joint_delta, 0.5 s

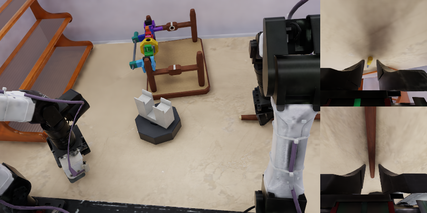R joints 0 108 68 -49 15 88, 330 -312 17, 0 -25 -97, -100 -3 1, 42. L joints -30 77 32 -42 -10 111, 205 255 17, 12 12 -99, -64 77 2, 40. Camera -250 -196 701, 65 21 -73, 14 -98 -16

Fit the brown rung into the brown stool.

R501500500501500501500 L497510499514492487499
